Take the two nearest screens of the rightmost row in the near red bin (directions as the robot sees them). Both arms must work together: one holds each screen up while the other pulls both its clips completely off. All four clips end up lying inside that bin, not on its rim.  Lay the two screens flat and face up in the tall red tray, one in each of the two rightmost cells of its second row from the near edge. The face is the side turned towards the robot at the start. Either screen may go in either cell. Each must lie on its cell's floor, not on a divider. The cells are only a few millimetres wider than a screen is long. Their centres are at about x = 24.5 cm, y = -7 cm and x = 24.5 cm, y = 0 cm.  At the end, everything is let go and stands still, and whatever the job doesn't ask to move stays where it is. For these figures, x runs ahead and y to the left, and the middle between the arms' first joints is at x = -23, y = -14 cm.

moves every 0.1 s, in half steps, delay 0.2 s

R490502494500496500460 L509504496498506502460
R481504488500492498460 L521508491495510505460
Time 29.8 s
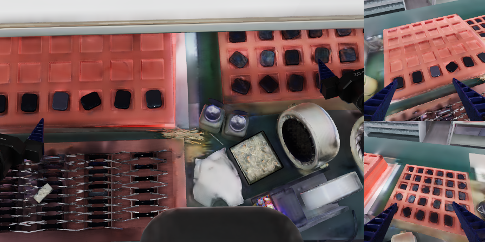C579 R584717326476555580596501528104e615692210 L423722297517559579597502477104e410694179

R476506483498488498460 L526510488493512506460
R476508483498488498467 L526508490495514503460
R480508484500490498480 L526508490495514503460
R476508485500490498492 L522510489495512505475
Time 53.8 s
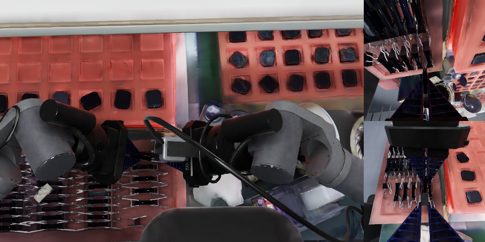C579 R494735275429570499498500600014e598697245 L481743277540591501530486595009e403691234

R504512472501500504490 L500500500543596501492
R504512471499500504490 L502498502543596501492
R504512471499500504490 L502500500541596501492
R502512473499498506490 L502498500541596501492e503494514
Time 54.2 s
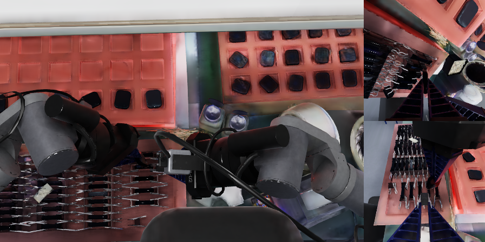C579 R495737269427568499498500600014e600698240 L481743277541591501583463542009e402687238

R502512473 L500494502528554488492e489500480
R502512471499500504490 L503488505510512471492
R499510469 L497490505503500469492
R501510469499500504490 L495490505505500468492
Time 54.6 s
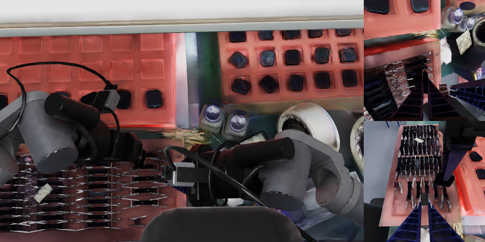C579 R495739264424565498498500600014e603699234 L482741277550587502587450494009e400686236

R500508471499500506490 L497490505505500468492
R502512471 L495490505504500471492
R499510469499500504490 L495490507504500471492
R497508470499498506490 L497490507505500468492
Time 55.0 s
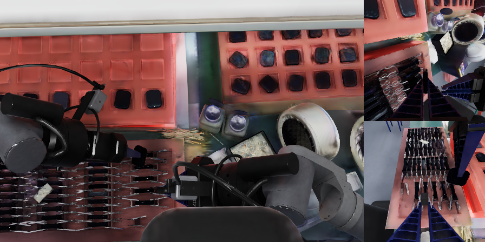C579 R495741258422563499498500600014e605700227 L482738278568573504573432490009e397687225

R498510472499500504490 L497490507503500469492
R496508472499500504490 L495490507503498469492
R496508470499498504490 L497494505502498481492
R498510472499500504490
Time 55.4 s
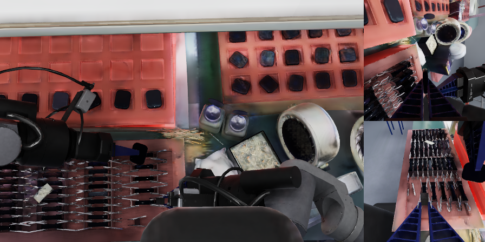C579 R494742253419559498498500600014e606700222 L482735279584554505555417486009e397690220

R496512472499500504490
R496514472499500504490
R497518476
R497522478500500502490
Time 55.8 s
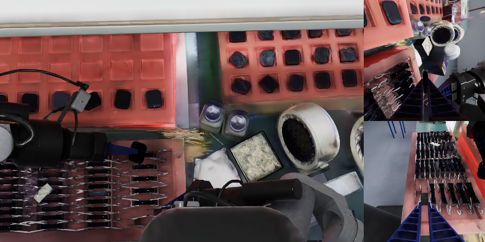C579 R492744248417556498497500600014e606700217 L481736279585553506553416487009e398691218

R495526485
R495528489
R497526495
R497522497
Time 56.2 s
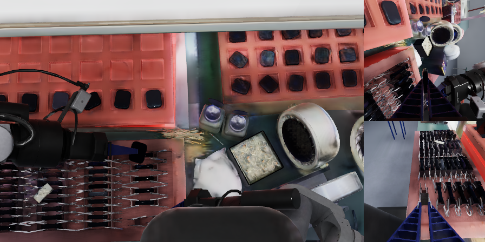C579 R492749245417555498497499600014e606701213 L482736279585553506553416487009e398691218

R498518498498500502490
R498512498
R500512500
R500510498
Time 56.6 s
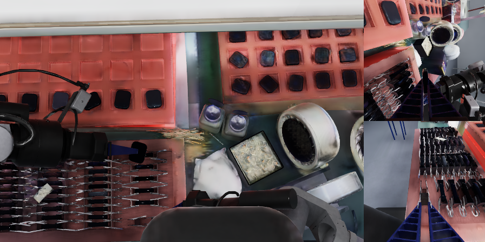C579 R491753244416554498498500600014e605701213 L482736279585553506553416487009e398692218

R498508498
R498508498
R498510500
R498508500
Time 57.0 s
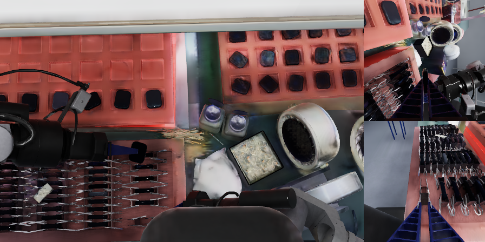C579 R491755244416555498498500600014e605702212 L482736279585553506553416487009e398692218

R498504500
Re502498510
Re504498509
hold
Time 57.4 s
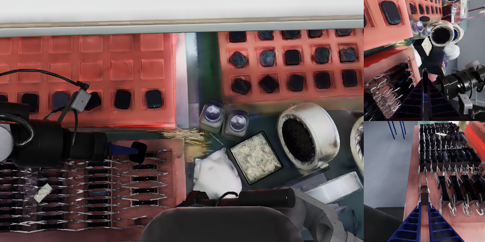C579 R491755244416554498498500600014e605702213 L482736279585553506553416487009e398692218

hold
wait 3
R502500500500500498514
R500500500500500500512
R498498498500500502508
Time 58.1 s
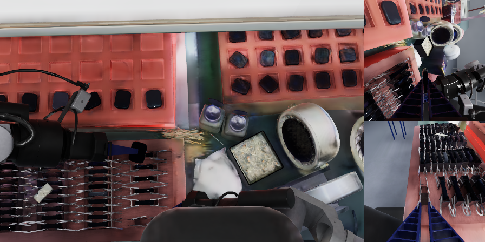C579 R491756244417555498498500600016e605702213 L482736279585553506553416487009e398692218

hold
hold
hold
R518460508
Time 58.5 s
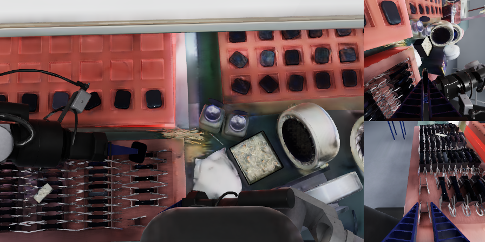C579 R491756244416554498498500600024e607700214 L482736279585553506553416487009e398692218

R535420519500504502500
R527416556504512509500
R514434575503516514500
R501454580503516512500
R492466574504514509500
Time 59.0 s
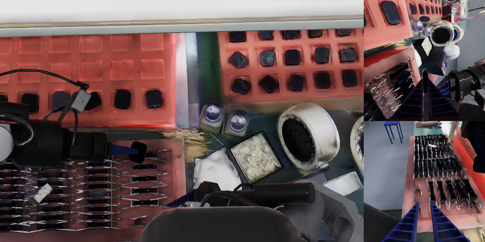C579 R496741253414550504505500600024e611696216 L482736279585553506553416487009e398692218

R491482543501508506500
R489486535501506504500
R485484542501506506500
R484482547501508506500
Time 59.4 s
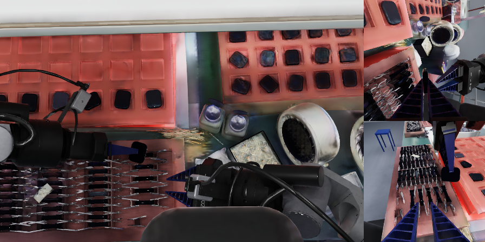C579 R495737263412546510511500599024e610697219 L482736279585553506553416487009e398692218

R484484540501508506500
R486488532501506504500
R488490529501506504500
R489490525503504503500
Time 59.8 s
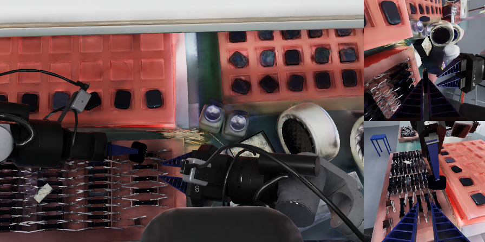C579 R492734271411543515516500599024e607699222 L482736279585553506553416487009e398692218

R489492523501504504500
R488494521501504504500
R489496517501504504500
R492496510
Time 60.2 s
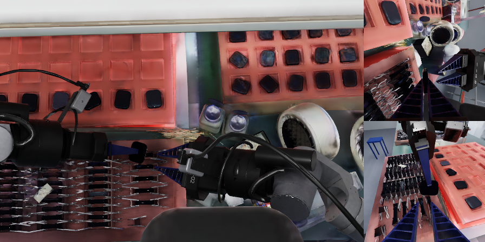C579 R490733275411542517519500598024e605701223 L482736279585553506553416487009e398692218

R491498506501504504500
R487500507
R490502502
R491502504500504502500
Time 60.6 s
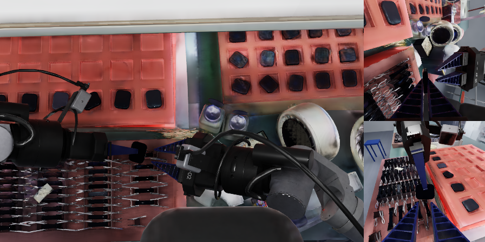C579 R488733277410540520521499598024e603702223 L482736279585553506553416487009e398692218

R487502505501506504500
R488502501
R494502501
hold
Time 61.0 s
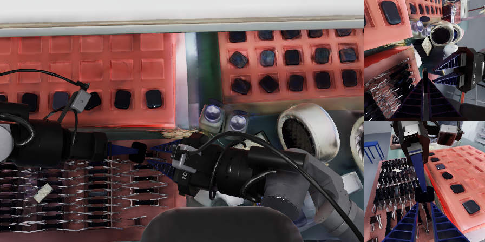C579 R486734277410538522524499597024e601704222 L482736279585553506553416487009e398692218

hold
hold
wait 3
R492502502500500500534
R484504503500500500534
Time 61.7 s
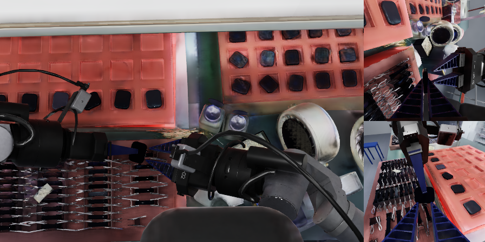C579 R486734278410538522524500597024e600704222 L482736279585553506553416487009e398692218

R482506504500498500522
R484506503500498500505
R486506503
R488504503
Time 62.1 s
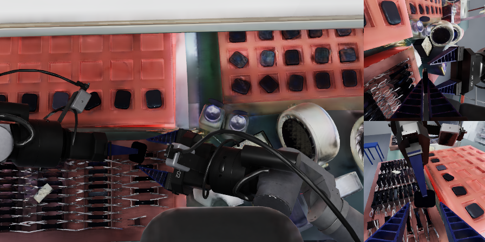C579 R483735278410538522523500597058e598705223 L482736279585553506553416487009e398692218

R492504502
R490504502
R488504503
R490504502
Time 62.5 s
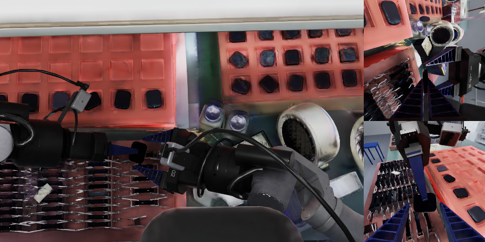C579 R481736279410538522523500597058e596707224 L482736279585553506553416487009e398692218

R496502501
hold
hold
hold
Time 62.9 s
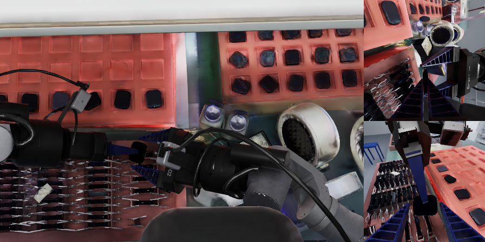C579 R480736279410538522523500597058e595707224 L482736279585553506553416487009e398692218

R500500502502500500460
R500500502502500500460
R500500500500500500460
R500500500500498500460
R500500500500498500460
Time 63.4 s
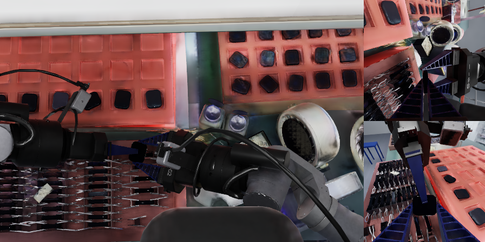C579 R480736279410538522523499597043e595707224 L482736279585553506553416487009e398692218

R500500500500500500460
hold
hold
hold
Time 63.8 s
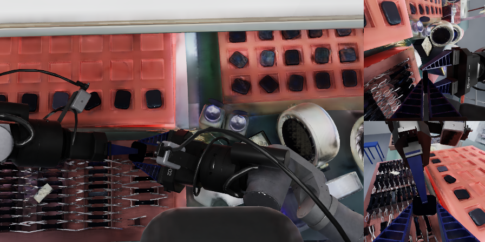C579 R480736279410538521523499597043e595707224 L481736280585553506553416487009e398692218

hold
L500500500500500500514
L500500500500500500508
L500500500500500500505
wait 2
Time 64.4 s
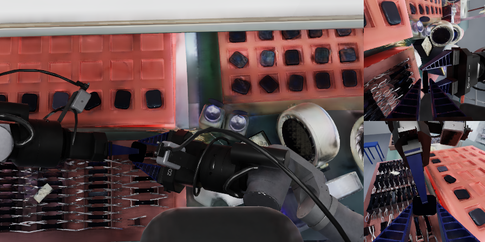C579 R480736279410538521523499597043e595707224 L481736279585553506553416487017e398691218

hold
L490494500
L481488498
L473486500
L475486497
L477486497
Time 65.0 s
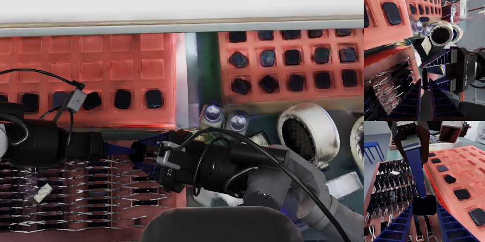C579 R480736279410538521523499597042e595707224 L479733279585552505553416487017e397690217

L476484495
L478482495
L480482494
L480480492
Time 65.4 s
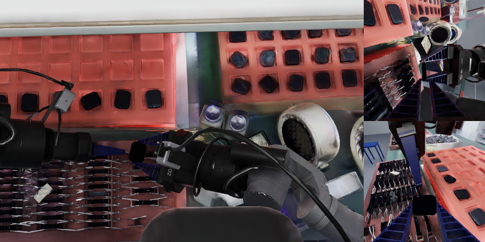C579 R480736279410538521523499597042e595707224 L474730278585552506553416487017e395687215

L480480492
L482480494
L482480492
L489490494
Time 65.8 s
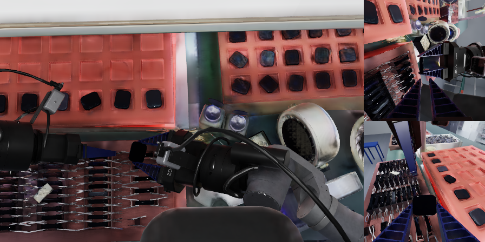C579 R480736279410538521523499597042e595707224 L471726277585552506553416487017e393685214

L496498499
hold
hold
R506502529496512491490
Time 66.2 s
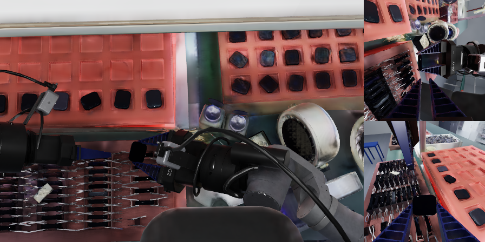C579 R480736279410538521523499597042e594708225 L469725276585552506553416487017e392683213

R511504559492522483490
R506496548495516489490
R507498550495516487490
R512504565492524481490
R507498552495516489490
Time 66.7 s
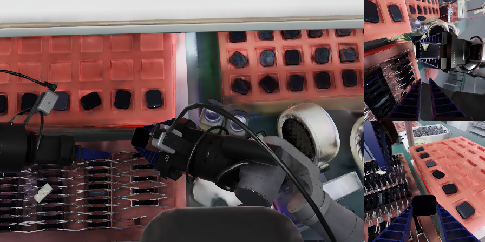C579 R482738289419550531536502593042e588710227 L469725276585553506553416487017e392683213

R509500549493516487490
R514506564490526482490
R504496548495518489490
R506502546494518489490
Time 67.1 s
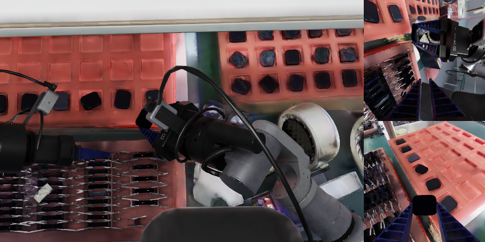C579 R484739299429559538549503587042e581711232 L469725276585553506553416487017e392683213

R513508561490528484490
R510504565491534486490e461482558
R509508559490534490490e471476555
R509512551492534492490
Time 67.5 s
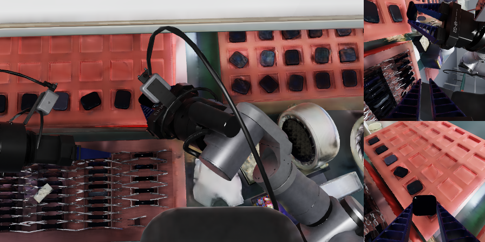C579 R486740312445569547567504574042e570710241 L469725276585553506553416487017e392683213

R506512546493536495490
R502512536492536500490e472484529
R505512534492536500490e481480535
R507514531493534497490
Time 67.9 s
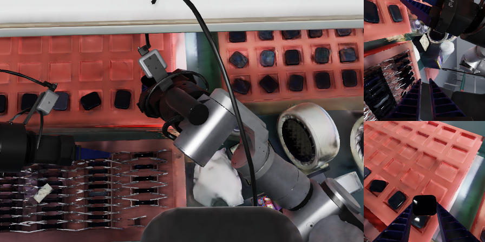C579 R487742321460573555585507553042e562707247 L469725276585553506553416487017e392683213

R502516526494534499490
R500514520494528499490e475480526
R502514518493524497490e485474534
R506512517497520495490
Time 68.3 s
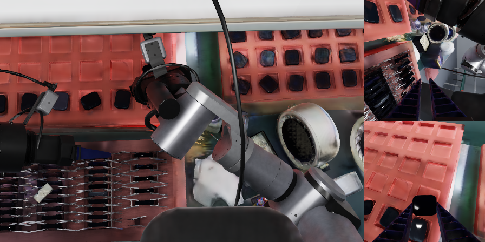C579 R487746326474577559595509530042e556704252 L469725276585553506553416487017e392683213

R501514512497516495490
R500514508495512497490e490476527
R500510508495512497490e497472531
R505506511499508494490
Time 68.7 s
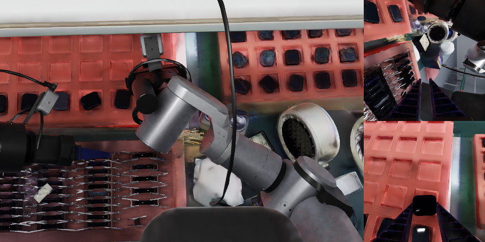C579 R487749328482580558598509518042e552700256 L469725276585553506553416487017e392683213

R501508504499508494490
R501510504497510497490
R499508504497508497490e498472527
R501502506e506474527
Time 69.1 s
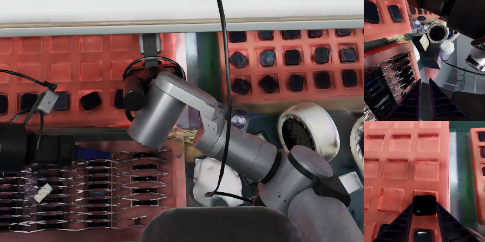C579 R487751329489581557599506511042e551697260 L469725276585553506553416487017e392683213

R506496511
R503498505
R503498503
R503498503
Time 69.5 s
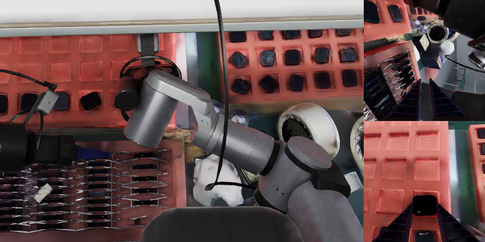C579 R487752329490582557599505510042e550694262 L469725276585553506553416487017e392683213

R503498503
R503498503
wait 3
R502500500500500500514 L505508493505510505500
R502500500500500500513 L509516486512520510500
R500500500500500500511 L512520481515524511500
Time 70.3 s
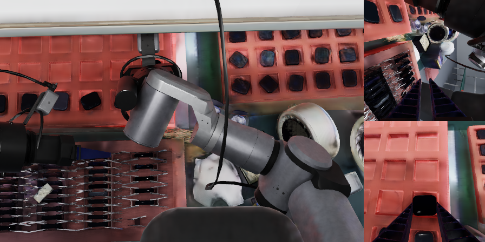C579 R487751330491582557599505509043e550693263 L469725276584554504554417484017e392683214

Re513480520 L512520481513524512500
R503492493500496500500e526476525 L514520481513524512500
R508480490502490498500 L514518481515524513500
R506476489500490500500 L514518479515522511500
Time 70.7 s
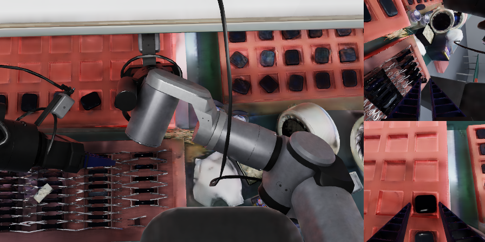C579 R488751329490582557599505510054e552692264 L471730272579561496556424466017e393684217

R505476487500490502500 L512518481515524511500
R509478486500490502500 L512520481513524512500
R511480483500488500500e537480519 L514518481513524512500
R510482481500486500500e541476520 L514518479515524511500
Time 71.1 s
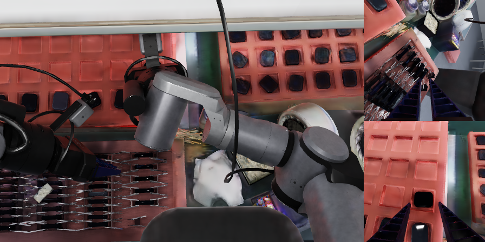C579 R489746327486581557598504518054e558690266 L473734269572569490556434449017e393684221

R511480483502484500500 L514518481515524511500
R512488479500482500500 L516518480513524512500
R515492476500482500500 L516518480514524509500
R517496476500482500500 L514518481514524509500
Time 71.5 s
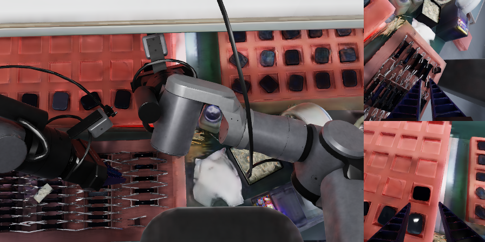C579 R492742324480580556596504529054e566688268 L476738265563576486551445434017e394684224

R517498474500480500500 L514518479513524512500
R517498474498480498500 L514518481515524511500
R517498474498480498500 L514518481515524511500
R517496474500482500500 L516518480515526511500
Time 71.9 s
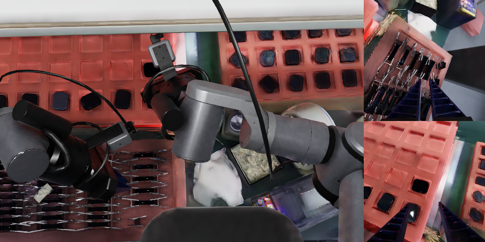C579 R495741320473580553590502543054e575687267 L478742261554583485543457421017e396686228

R519498473500482500500 L516518480515526511500
R516498472498480500500 L516518480515528513500
R517498474498482500500 L516516480515528513500
R517496474500482500500 L518516480517530513500
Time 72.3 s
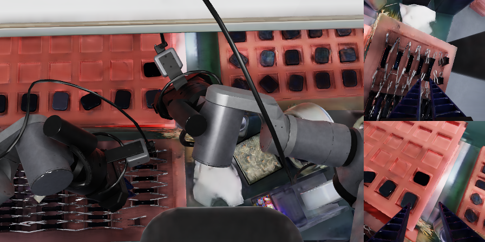C579 R499739315465580549583501556054e583686266 L480746258543589485530470410017e400688232

R519498473498480500500 L518516480518530515500
R519498473498480498500 L518516480518532515500
R519496475500482498500 L518516482517532513500
R510500481498490500500 L512508487510518506500
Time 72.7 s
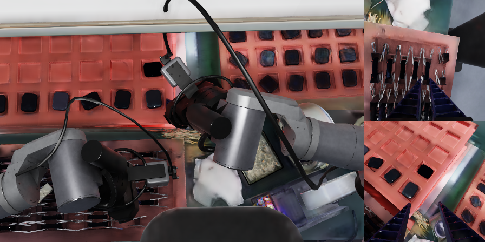C579 R502738311459580545574500567054e590683264 L483750255530595489512485402017e405690238

R511502483496492501500 L507502492502506502500
R510500479498488500500 Le493482516
R513498483498490500500 Le492478518
R507502484496496501500
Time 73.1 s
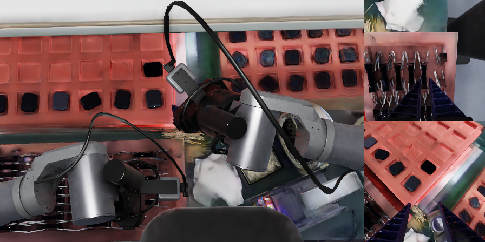C579 R504737309455579542567499574054e595681263 L484751253526596491505489401017e407692241

R508502488498496498500
R507502486498494498500
R507500486498494500500
R507500486496494501500
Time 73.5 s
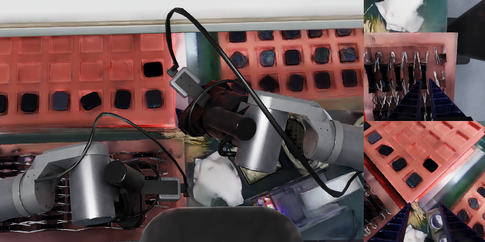C579 R506737307454579539564499577054e598680262 L484751253526596491505490401017e407690243

R509502486496494499500 Le494484511
R506502490 Le494484511
R502502491e505502495
R502502491
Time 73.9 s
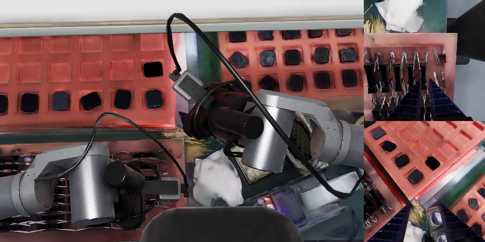C579 R507736305452580537560499580054e600679261 L484751253526596491505490401017e406688244

R500502492
R501502494
R501504494
R501504494
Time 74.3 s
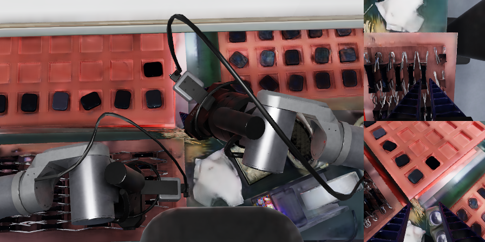C579 R507736305452580537560498580054e600679261 L484751253526596491505490401017e406688244

R501502496
hold
hold
hold
